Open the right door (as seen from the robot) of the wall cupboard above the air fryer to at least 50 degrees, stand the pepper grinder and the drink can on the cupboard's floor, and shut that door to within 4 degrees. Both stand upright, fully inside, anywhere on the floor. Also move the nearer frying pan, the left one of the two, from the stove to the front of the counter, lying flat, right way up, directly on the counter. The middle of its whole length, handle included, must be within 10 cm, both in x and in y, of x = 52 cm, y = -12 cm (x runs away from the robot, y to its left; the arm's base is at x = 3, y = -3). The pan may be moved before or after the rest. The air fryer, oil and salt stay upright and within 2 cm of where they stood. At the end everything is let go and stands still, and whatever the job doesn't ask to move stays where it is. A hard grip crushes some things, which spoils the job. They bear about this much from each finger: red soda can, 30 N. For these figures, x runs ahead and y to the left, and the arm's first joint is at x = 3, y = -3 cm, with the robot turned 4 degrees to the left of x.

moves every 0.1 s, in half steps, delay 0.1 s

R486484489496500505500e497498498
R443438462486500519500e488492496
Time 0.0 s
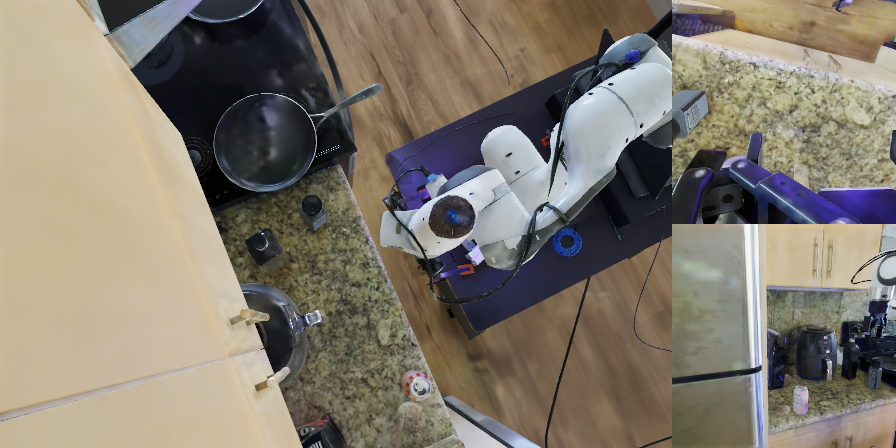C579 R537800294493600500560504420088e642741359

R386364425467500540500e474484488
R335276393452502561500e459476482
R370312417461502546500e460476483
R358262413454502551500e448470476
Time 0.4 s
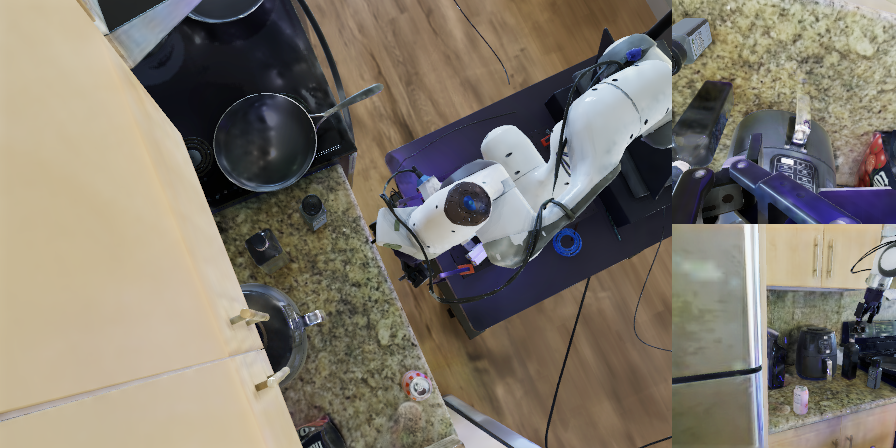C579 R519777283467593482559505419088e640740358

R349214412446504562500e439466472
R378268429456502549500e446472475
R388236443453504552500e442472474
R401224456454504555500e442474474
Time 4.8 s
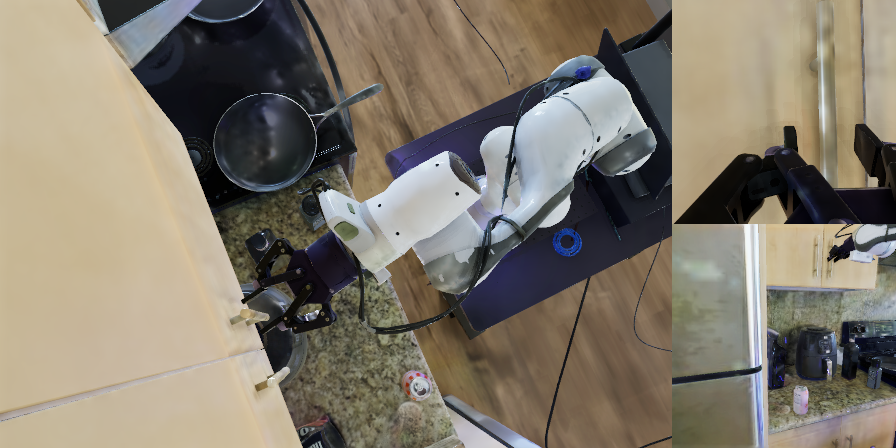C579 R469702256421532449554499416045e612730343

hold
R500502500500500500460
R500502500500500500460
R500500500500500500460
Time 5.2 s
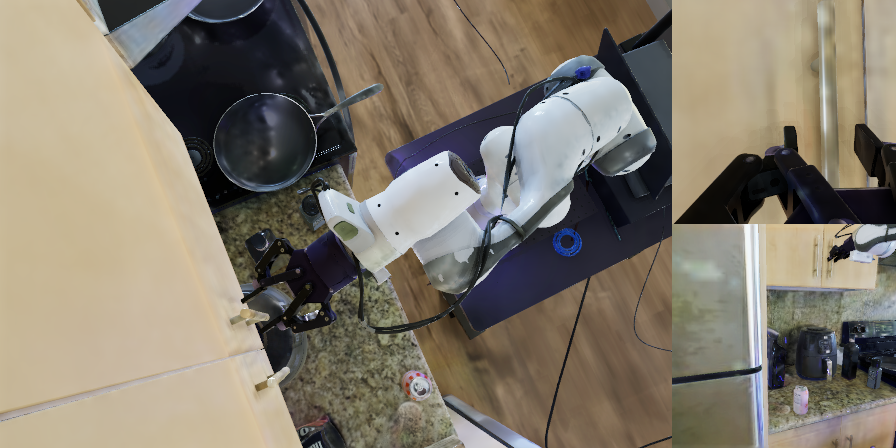C579 R469702256421532449554499416031e612730343

R500500500500500500469
R499500502502500501484
R499500504502500501487
R499500504502500501487
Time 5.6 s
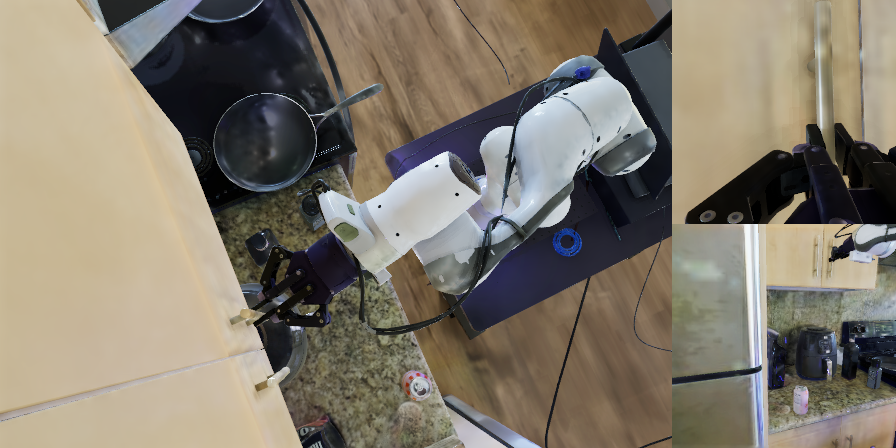C579 R469702256421532448555500416013e612730343

R499500504502500501487
R499500504
R499500504
R499500504
R499500504
R499500504
R499500504
R499500504
R499500504
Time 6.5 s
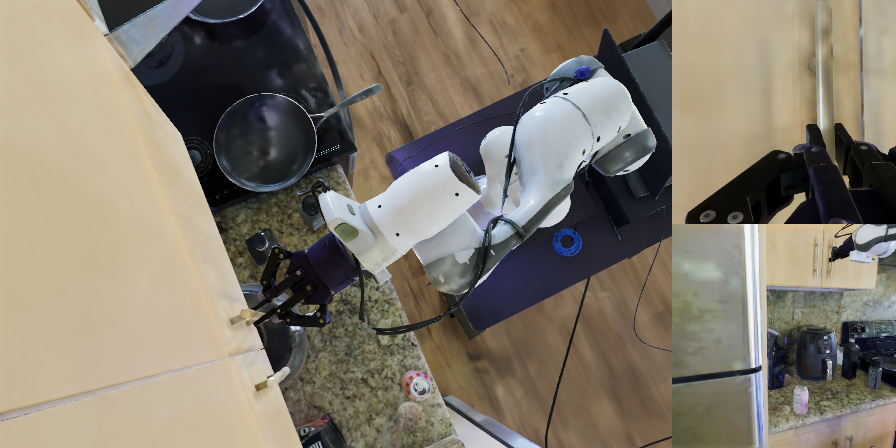C579 R469702256421532448555500416013e612730343

R515500514500496500490
R533500522500492500490
R558500539498486499490
R584502555498482499490
R579502552500486497490
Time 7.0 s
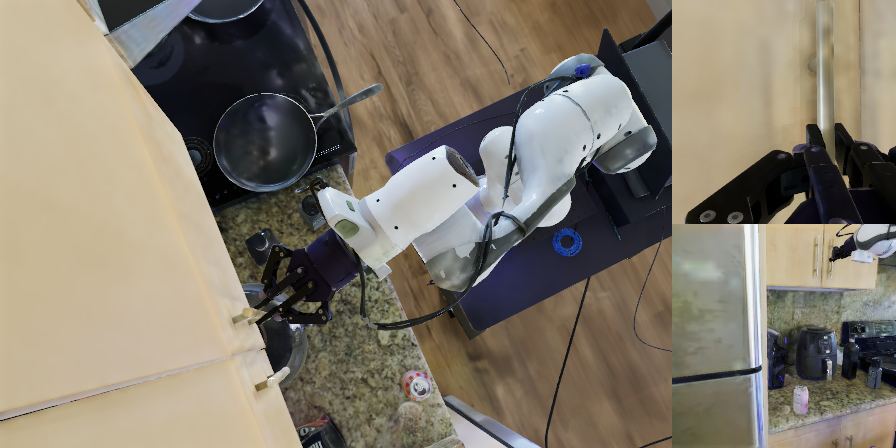C579 R471702257424532444559501419013e614730346

R589502564500484497490
R593500572498484496490
R590500573497482498490
R593500582497482498490
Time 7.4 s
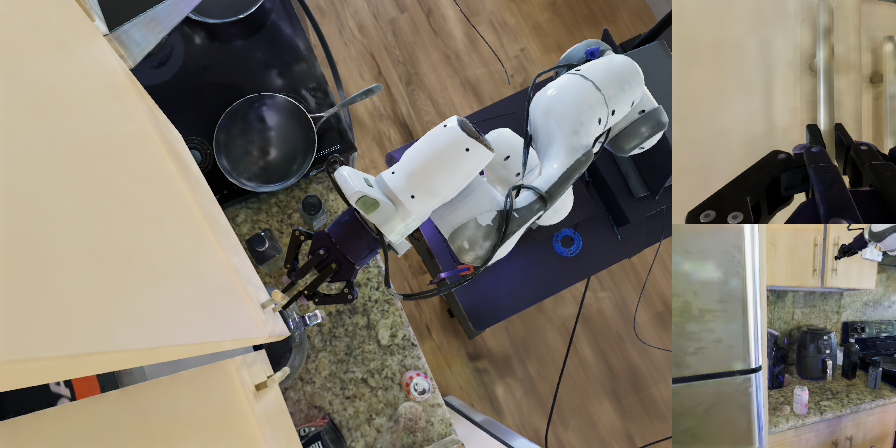C579 R481702263429533438566501425013e620732355

R593500590497480498490
R594500595496480499490
R571500578496486499490
R566500582496486499490
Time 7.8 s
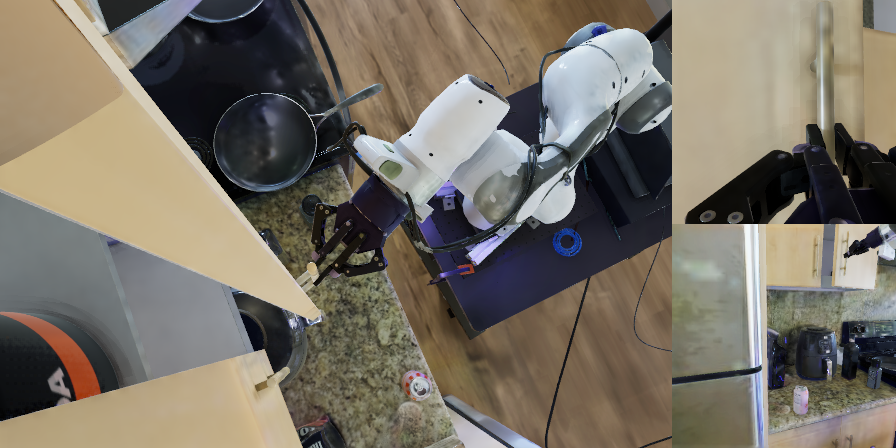C579 R492702272436534431574501433013e625736365

R564500585496486499490
R564500591496482499490
R550500577496488499490
R549500584496486499490
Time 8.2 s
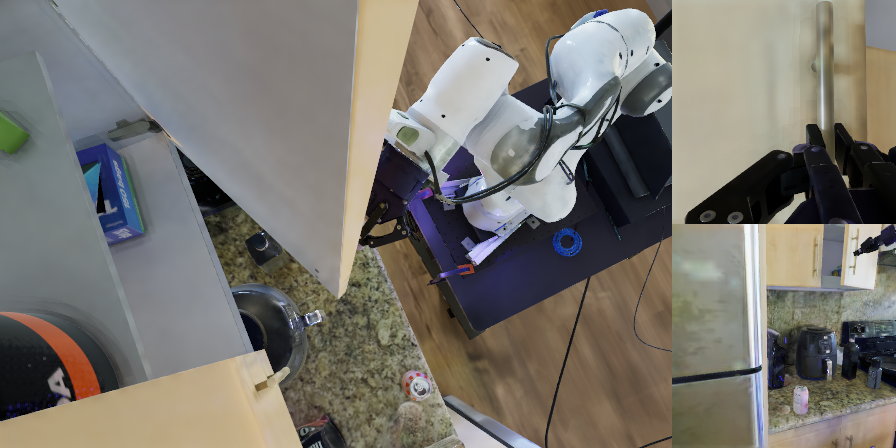C579 R500702281443534425580501440013e629741375

R547500590496486499490
R551500598496484499490
R537498580496488499490
R535498586496488499490
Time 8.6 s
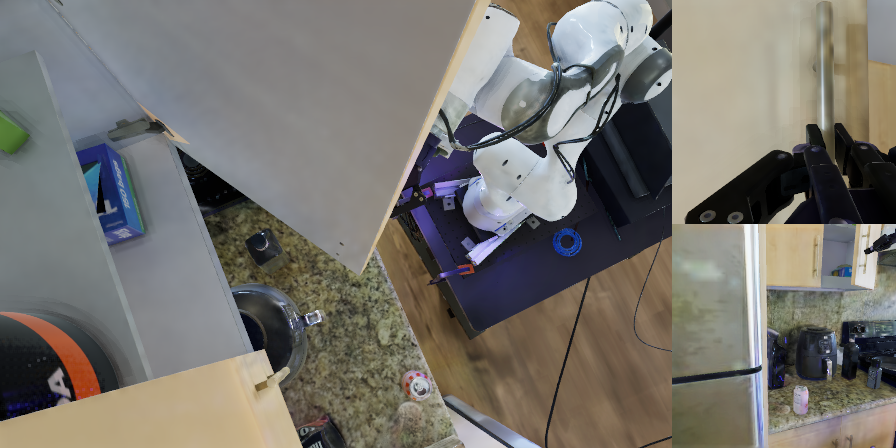C579 R507702291450534420585501447013e631747382

R533498590496488499490
R534498598496484499490
R523498580497490498490
R521498586497488498490
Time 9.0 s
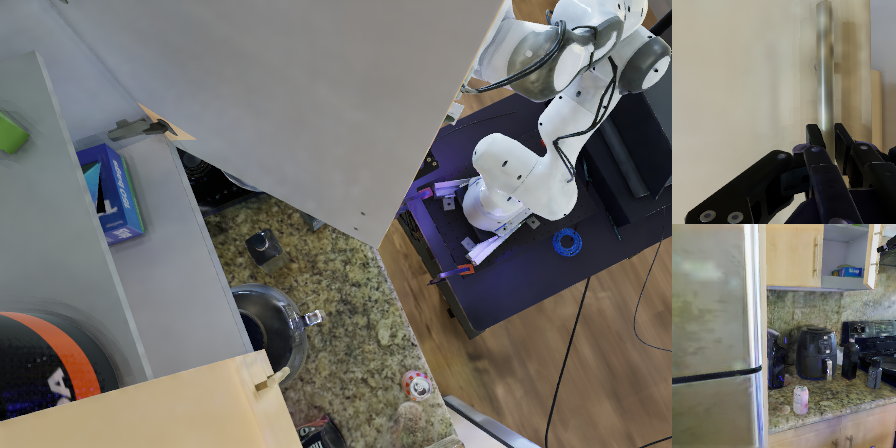C579 R513702302457533416589501455013e632752389

R517498588497488498490
R518498596498484499490
R511498576498490499490
R507498580498488499490
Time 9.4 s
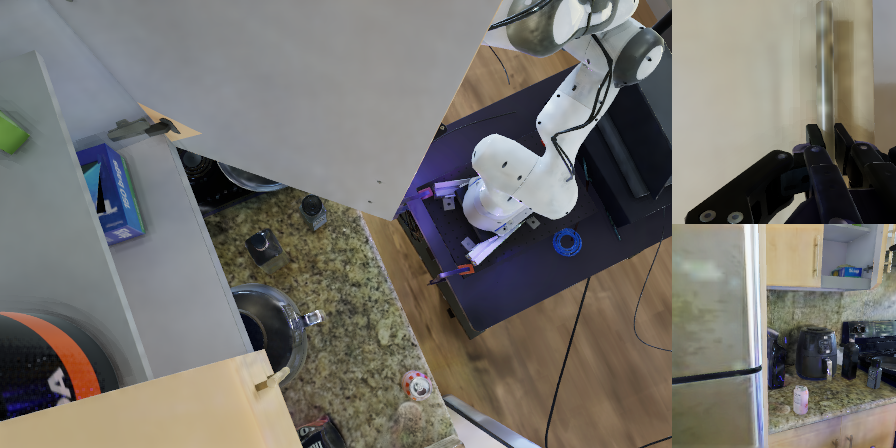C579 R516702312464533413592501462013e631756393

R504498585500488497490
R504498595500486497490
R499498574500490497490
R496498579500490497490
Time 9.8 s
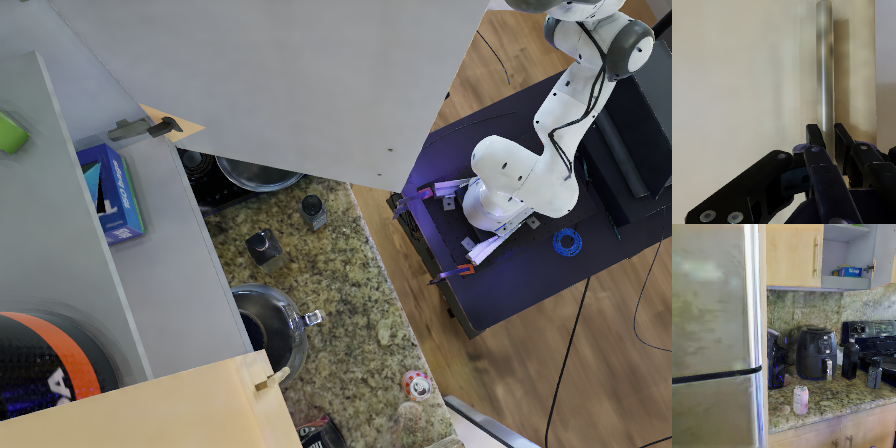C579 R519702325473532409596501471013e628759398

R493498582500488497490
R492498591501486498490
R486498599501484498490
R482498597502484497490
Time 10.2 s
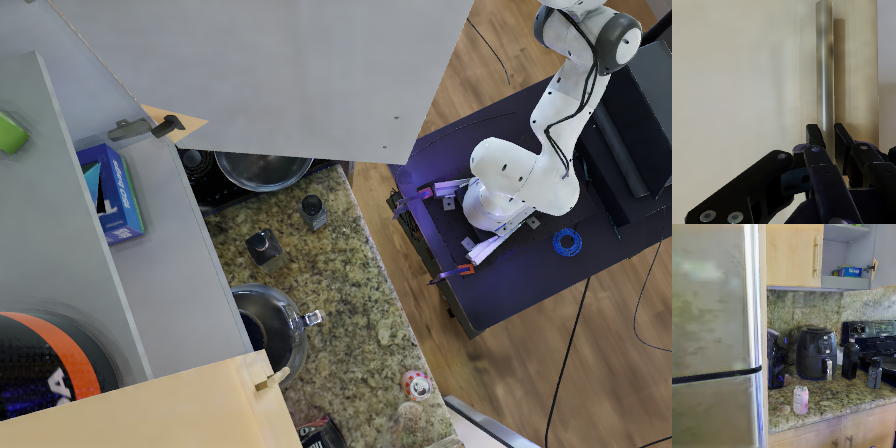C579 R519702337481531407598501480013e622761401

R481498586502486497490
R482500557504492498490
R483500542505496496490
R482500534507498498490
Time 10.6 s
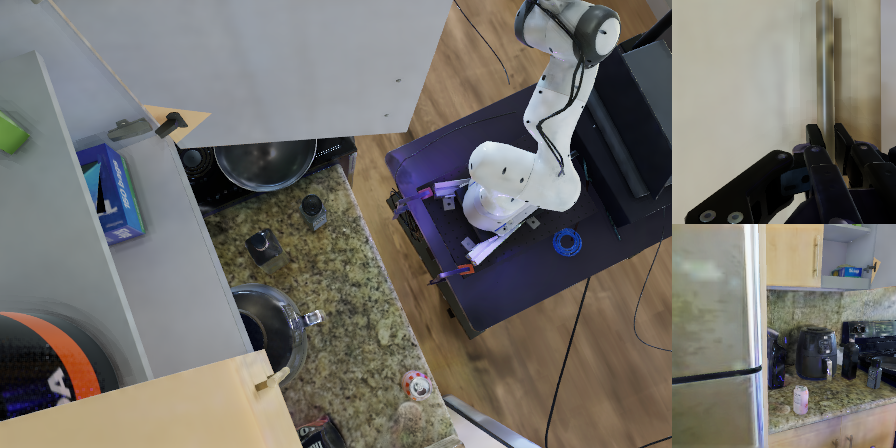C579 R518702349489530405599501489013e614762403

R483500532507500498490
R483500530507500498490
R484500525507500498490
R483500522507500498490
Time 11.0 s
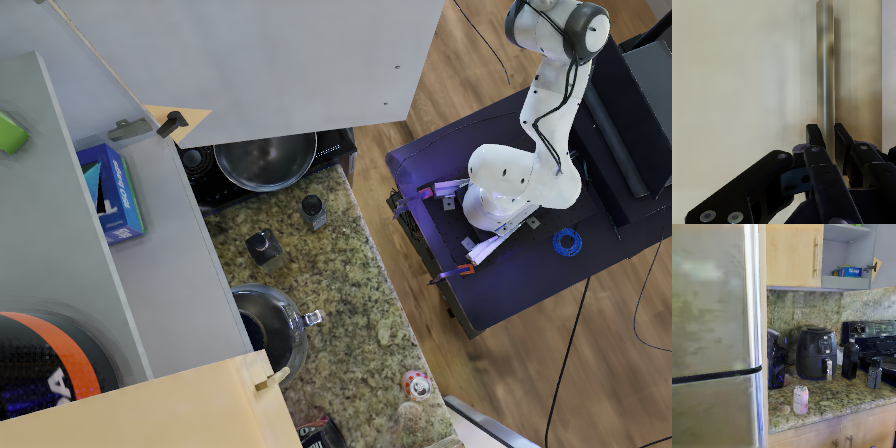C579 R517702353492529405600501492013e609762404

R484500518507502498490
R484500518507502498490
R484500518508502496490
R486500512508502496490
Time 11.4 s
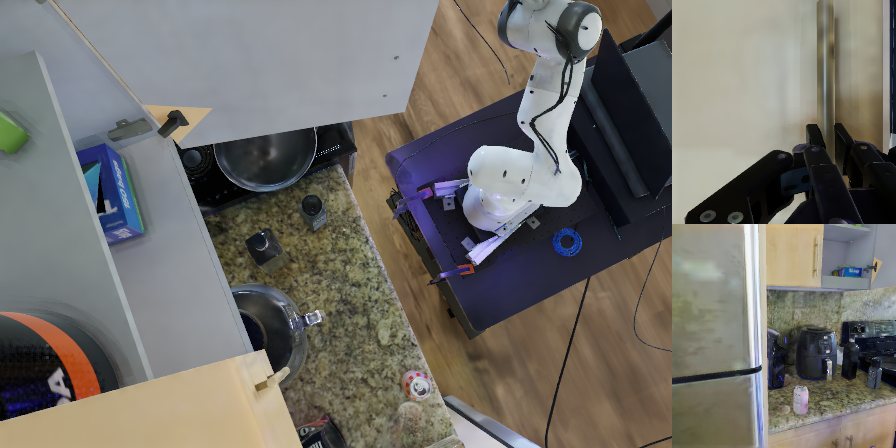C579 R517702356494529404600501495013e606763404

R487500508508504496490
R489500502508506496490
R490500497508506496490
R491500496508506496490
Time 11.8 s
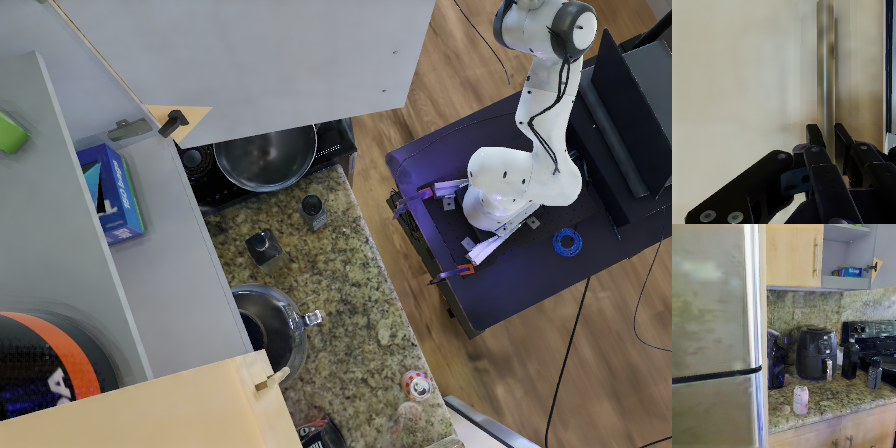C579 R516702358496529404600501496013e604762404

R491500496508506496490
R489500494507506498490
R490500493505506496490
R490500493
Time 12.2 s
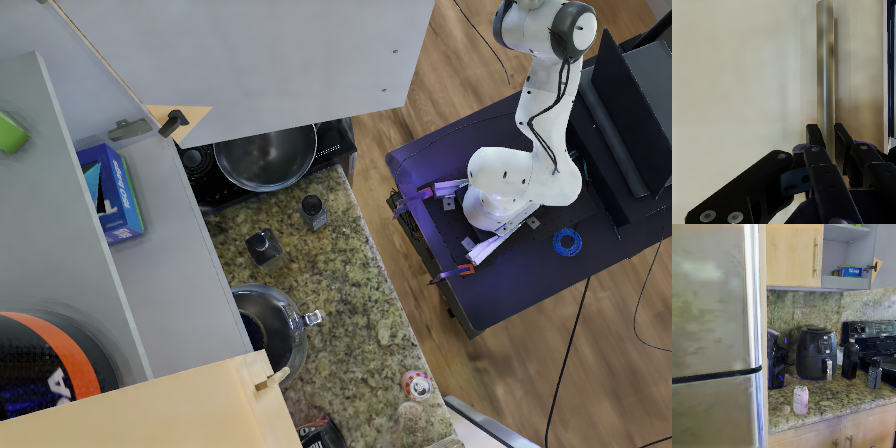C579 R516702358494532405600501494013e604762404

R490500493
R490500493
R490500493
R490500493
R490500493
R499500522500504497540
R506500552500504497540
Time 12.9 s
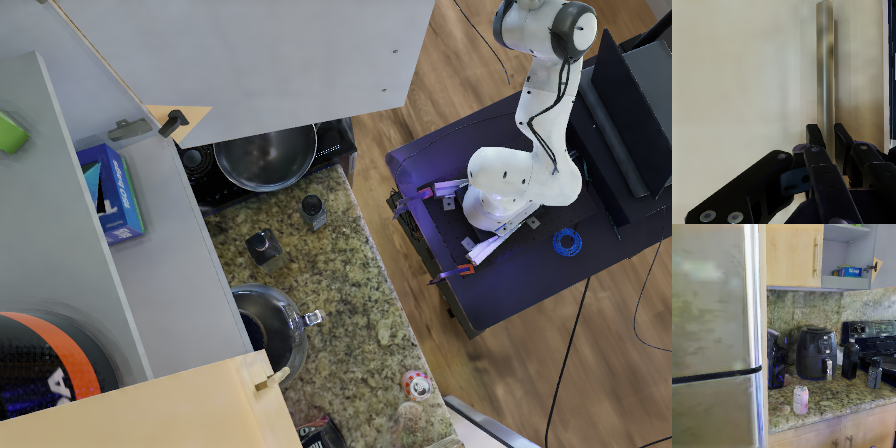C579 R516702358494532406600501494013e603762403

R508500556500504497540
R529508554499514494540
R548520546499526494540
R559530524502540494540
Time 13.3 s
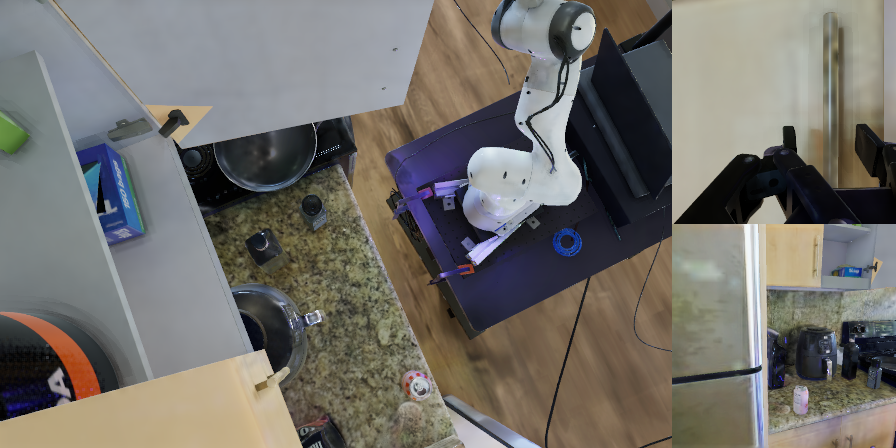C579 R515701366487532406599502487052e605762403

R571538506502550494529
R578548486502552494517
R579558472499552494505
R575562464498552496500
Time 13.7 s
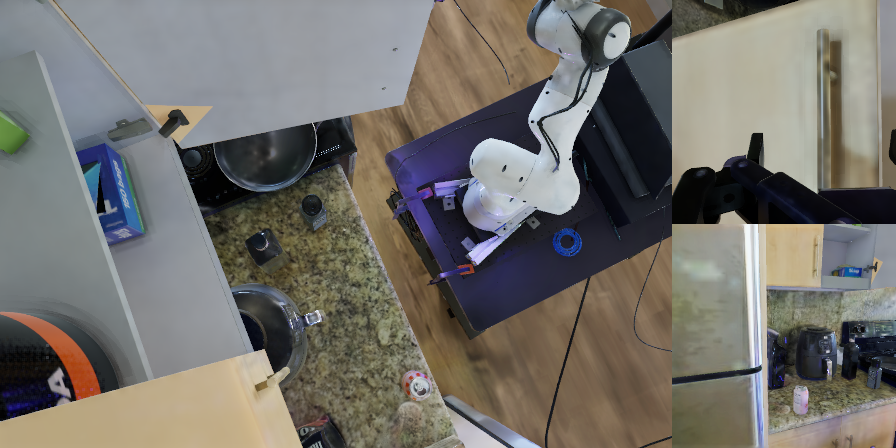C579 R520703371461536415591502458087e627763400

R573564460495550496500
R572564451495550496500
R569566444495550496500
R562568434494552498500
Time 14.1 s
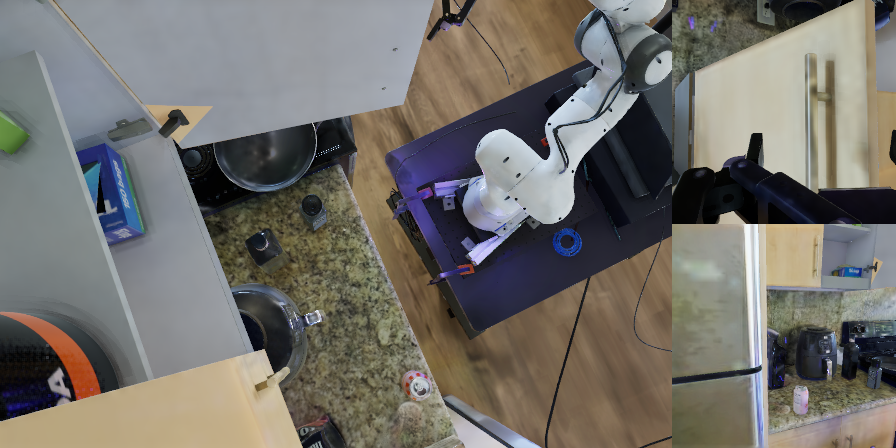C579 R526708369439537430576502435087e650766390

R555570424496552499500
R548576413496554499500
R542580407497554498500
R538582406495556496500
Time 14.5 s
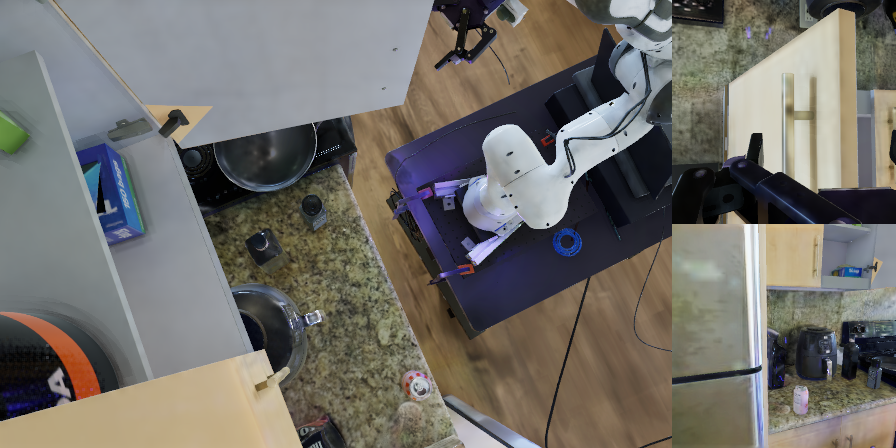C579 R530713359422537449555502417087e667772375

R534584408495558496500
R528572436494542498500
R525570444496540499500
R522564454496536499500
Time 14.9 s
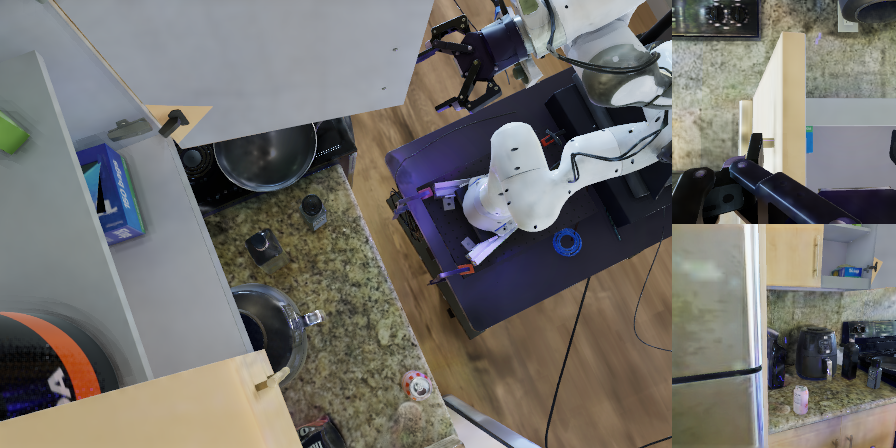C579 R533719349413538470533503406087e677776358

R522560454493532500500
R521558458493530500500
R520556467493528500500e532554411
R516552475494526501500e527550418
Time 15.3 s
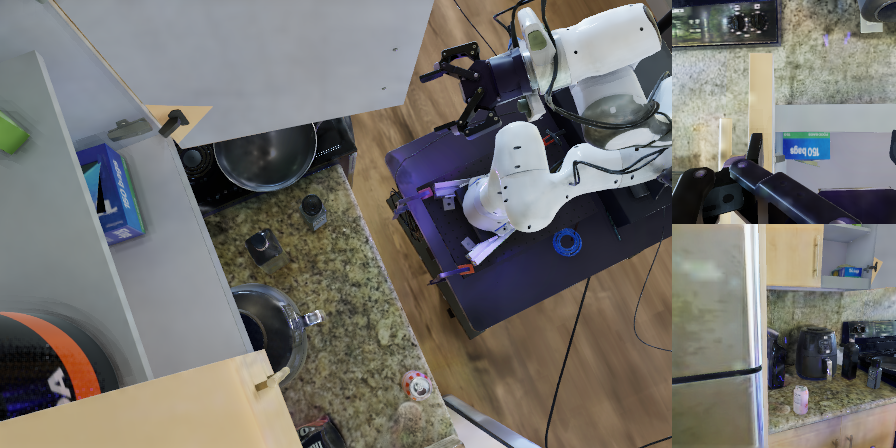C579 R534722342409538482521502402087e681779348

R516550479493522500500
R512546484493518500500
R510544483491514498500
R510542483490514500500
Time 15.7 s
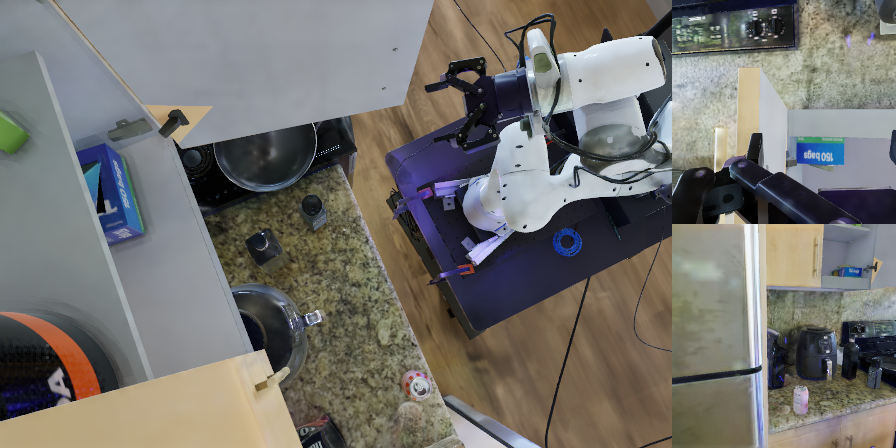C579 R535724340408539490512504401087e682782341

R510542480490514500500
R510542483492514501500
R510540487492512501500
R509538494492508501500
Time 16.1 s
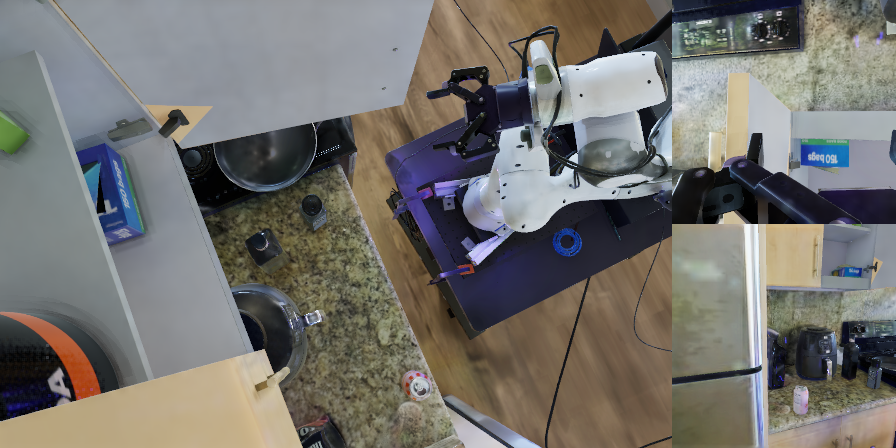C579 R535725337408539494508504400087e683783338

R508538499490506500500
R508536499490504500500
R507536498490504500500
R506532499493504500500
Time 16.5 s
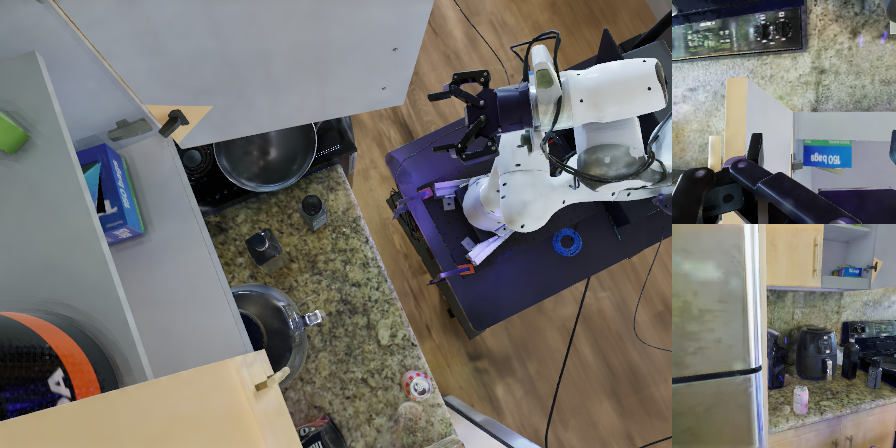C579 R536727337408539495507502400087e683784336

R504524501494504501500
R503516500
R501506498
hold
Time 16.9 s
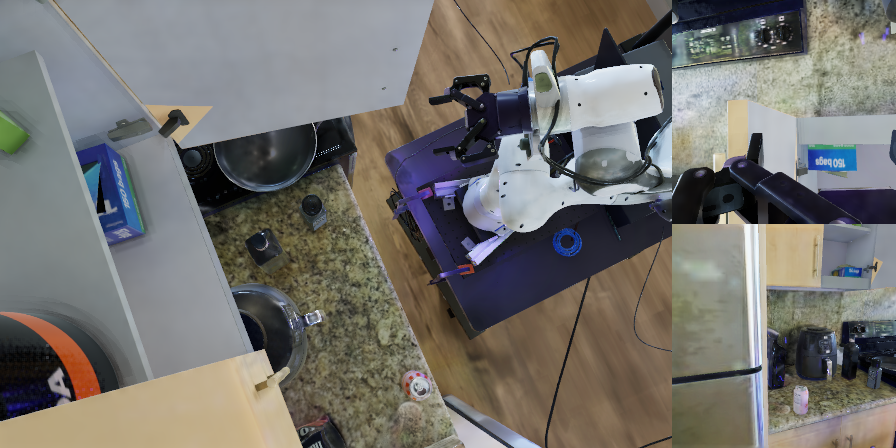C579 R537730337408538496504500400087e684788334

R497496498
R497494498
R497494498
R497494498
R497494498
R497494498
R497496498
R497496498
R497496498
R495498494e496488505
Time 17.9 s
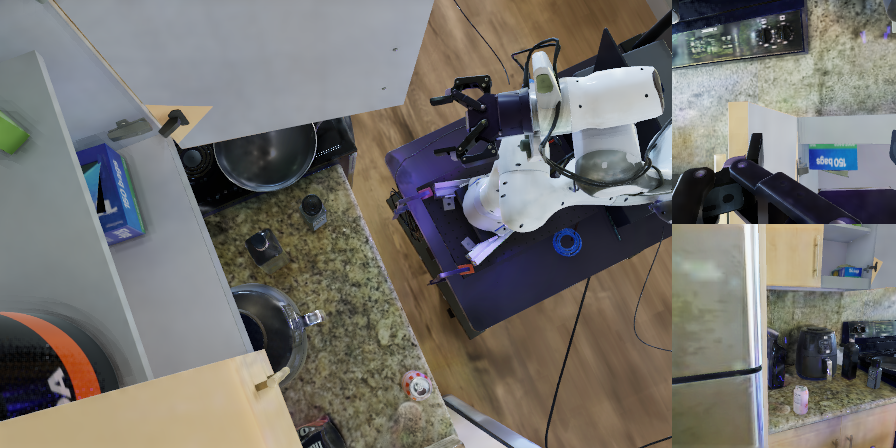C579 R537730337407538496504500400087e685788333

R488500483502500497500e495484504
R481506466502504497500e494480501
R470510443504506495500e492474497
R462518421504510495500e489470492
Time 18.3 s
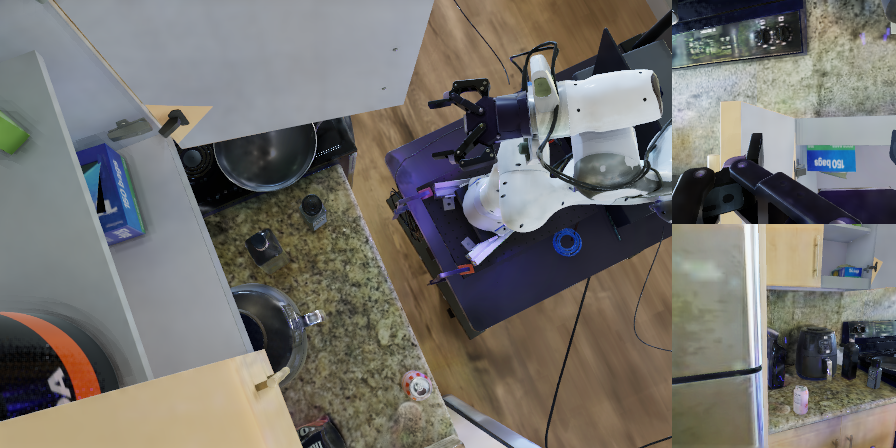C579 R535730333408539497504500400087e684786333

R454526405505514496500e487464488
R448536389505516496500e484460485
R445550374507516498500e482458484
R446566359508514499500e482458484
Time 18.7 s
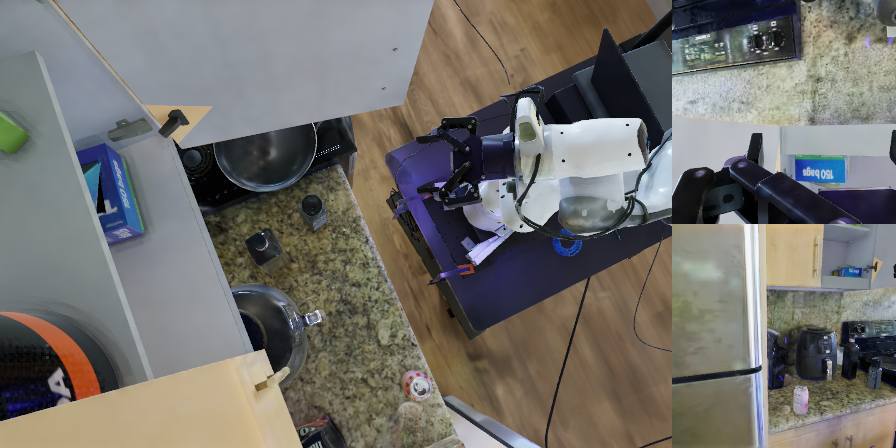C579 R529735316409540503498501400087e682782330

R448584346510512500500e479458484
R457602335510510503500e479460484
R465624326510506503500e481462486
R476644322509500504500e480464487
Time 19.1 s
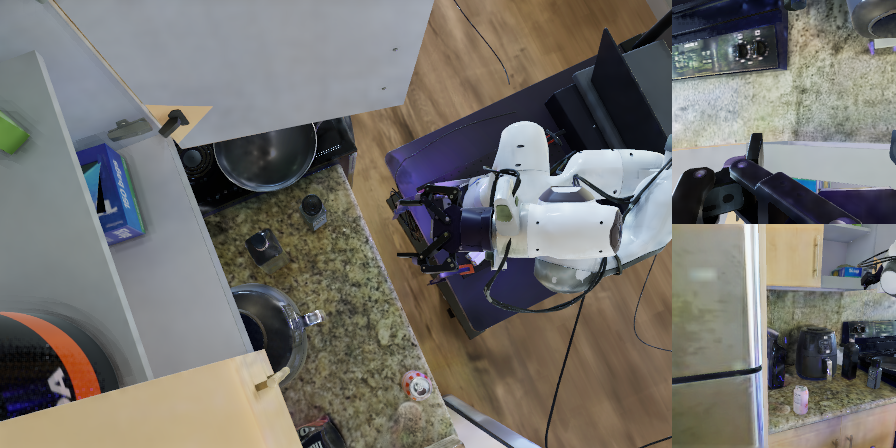C579 R523746292409540508493504400087e679777326

R492664321508496503500e481466488
R508682326506492502500e482468491
R527696335504488501500e482470494
R545708346502484497500e482472497
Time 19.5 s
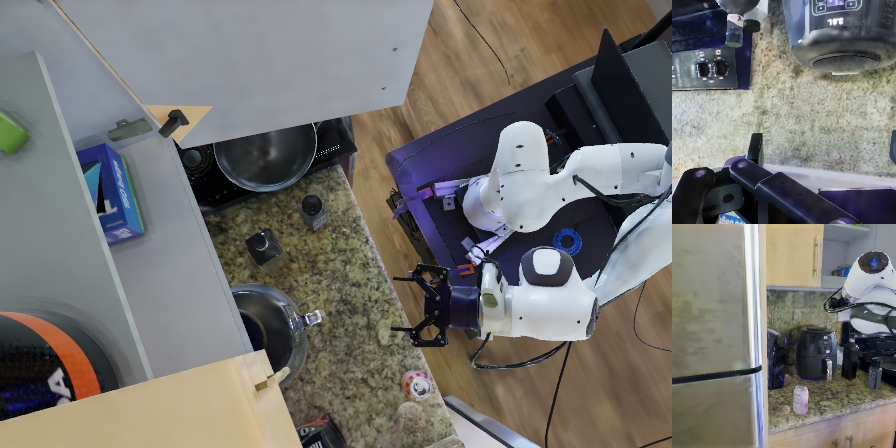C579 R523771260408538506496506400087e677773323

R564718365501482496500e486474499
R579720384500480493500e486474502
R592718407500480490500e486476505
R601710428500480487500e487476508
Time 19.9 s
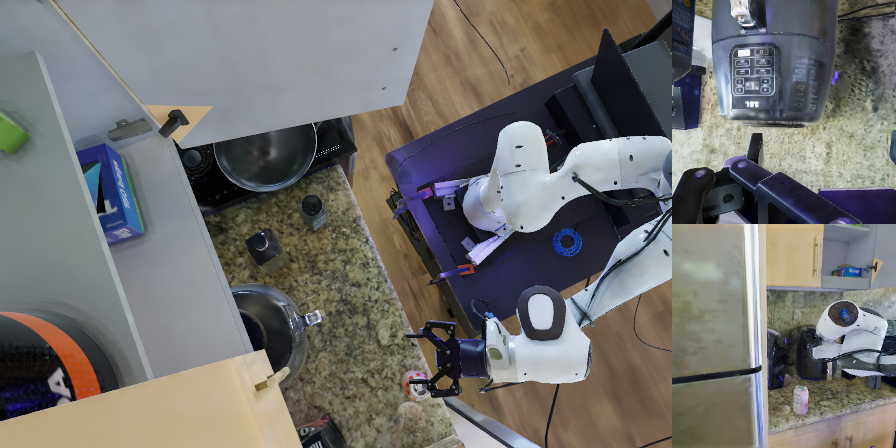C579 R537808232409540494508505400087e675770322

R604698451499480484500e487478508
R603682470499482484500e488478509
R596662489499484484500e488480509
R585640504501488486500e490480507
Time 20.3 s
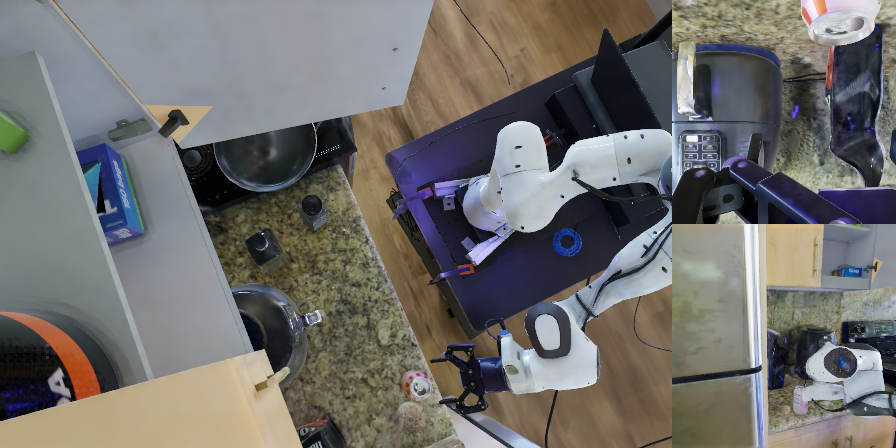C579 R557838220414547482521501402087e674768322

R566614515501490488500e490482507
R546584522502494491500e491484506
R520554527502498494500e492486504
R496528529e493490502
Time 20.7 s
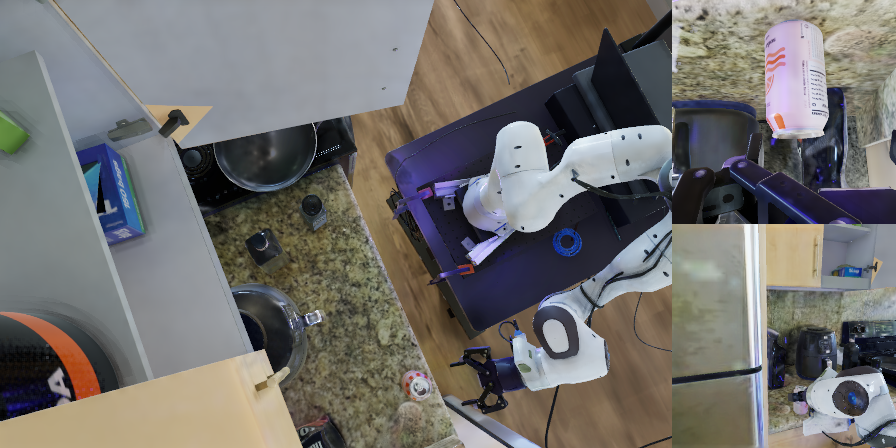C579 R570853218418553477527498404087e673767323

R480510530
R473502532
R472500531505504504500
R470500533505504504500
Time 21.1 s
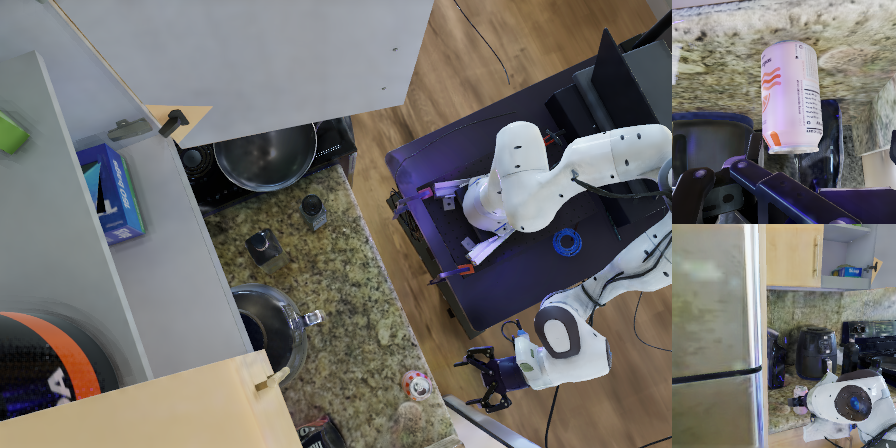C579 R572855218419554476527498404087e673766323

R469500532504504505500
R472498527
R481496518
R490494507
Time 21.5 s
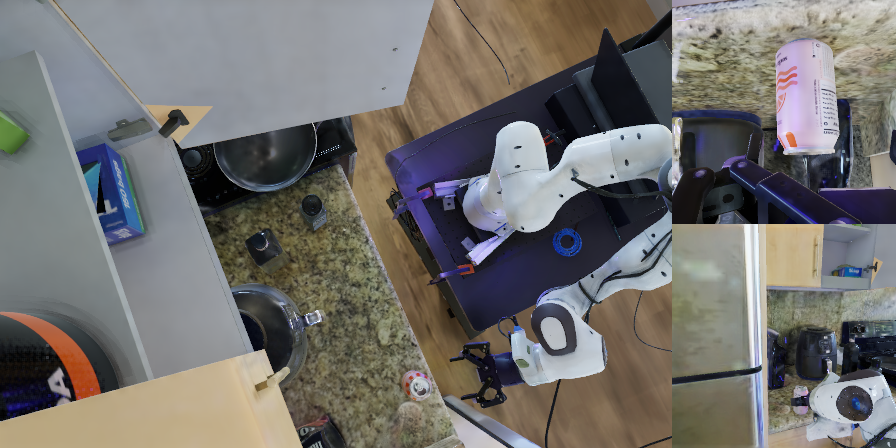C579 R568855222418553479525500403087e673766323

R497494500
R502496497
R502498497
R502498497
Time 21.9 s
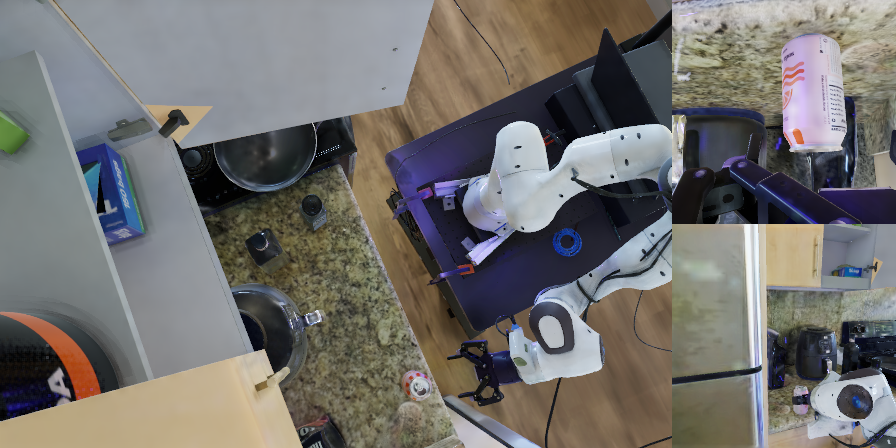C579 R568855222418553478525500403087e673766322

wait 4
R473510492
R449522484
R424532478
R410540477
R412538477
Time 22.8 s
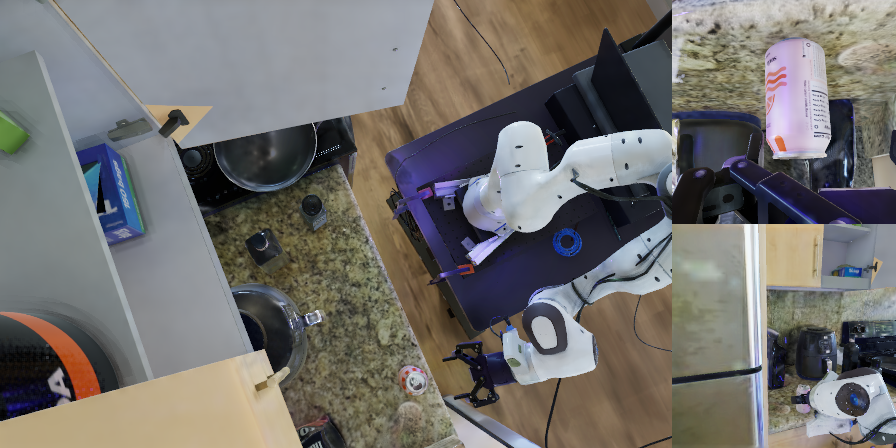C579 R563857221419554478526499403087e672766318

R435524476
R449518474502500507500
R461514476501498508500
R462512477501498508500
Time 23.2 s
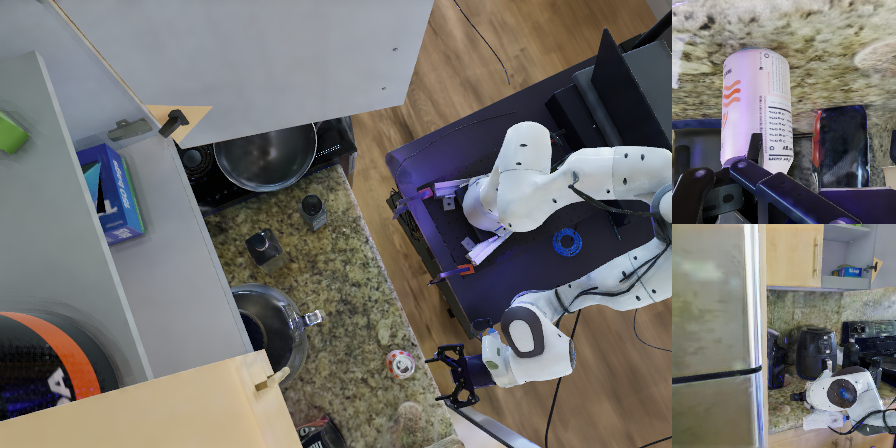C579 R554862220420556479525499403087e669768307

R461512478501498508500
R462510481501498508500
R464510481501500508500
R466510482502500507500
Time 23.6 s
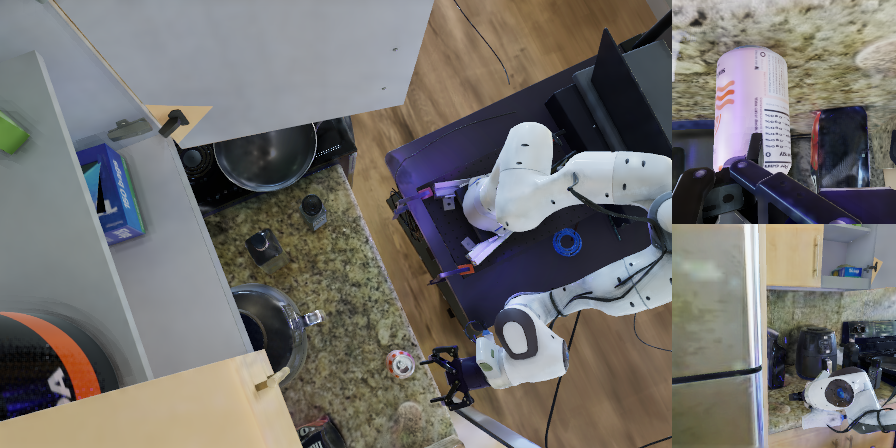C579 R551863219420555478525499403087e668770304

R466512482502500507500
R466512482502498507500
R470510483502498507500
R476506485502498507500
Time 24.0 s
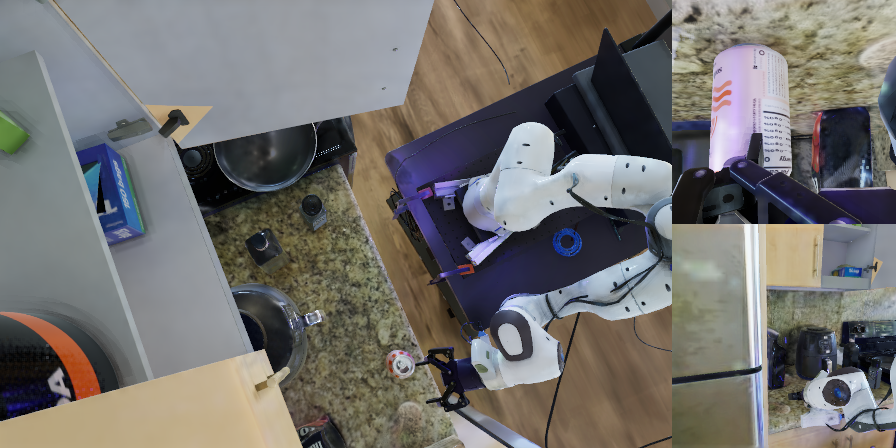C579 R549864218420555478525499403087e667771301

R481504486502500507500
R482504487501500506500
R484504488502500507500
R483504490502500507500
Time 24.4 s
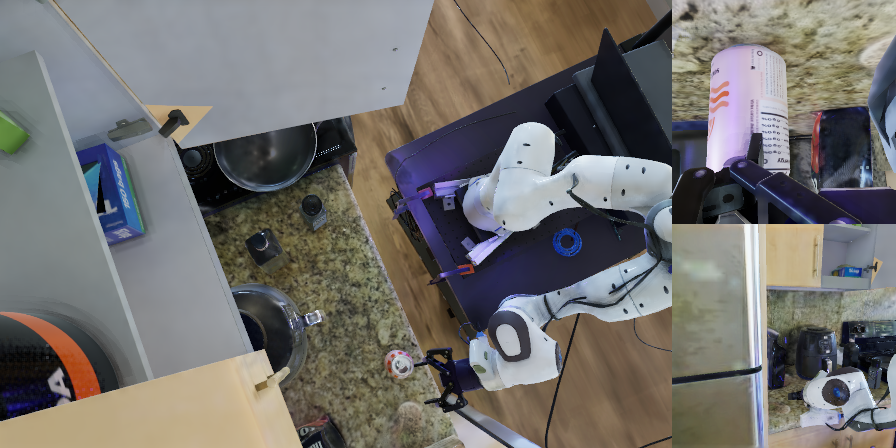C579 R548864217419555478525499403087e667772300

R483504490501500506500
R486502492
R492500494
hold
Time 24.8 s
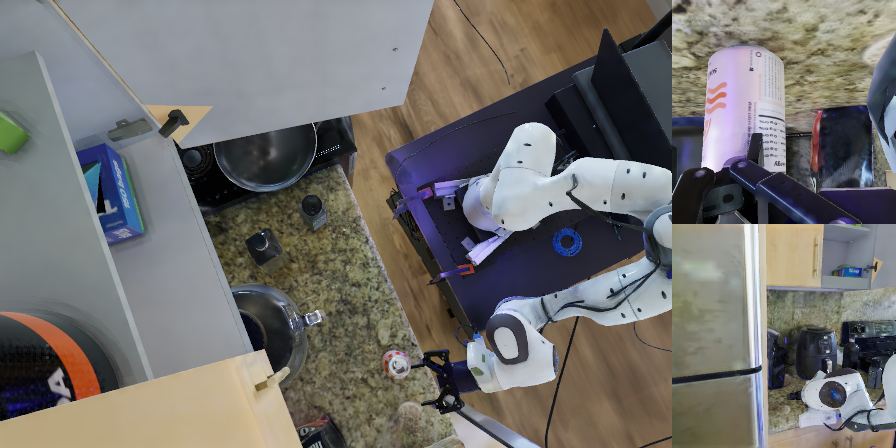C579 R546865216418553479525501403087e667774298

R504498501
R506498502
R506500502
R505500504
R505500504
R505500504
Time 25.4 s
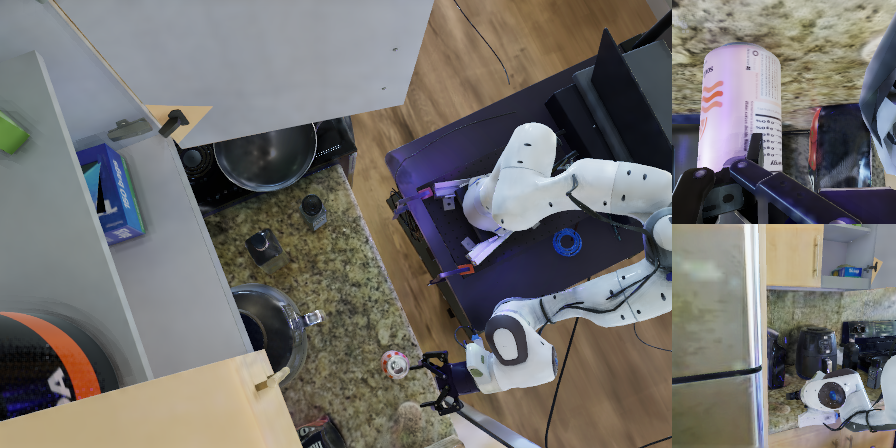C579 R546865216418553478526500403087e667775298

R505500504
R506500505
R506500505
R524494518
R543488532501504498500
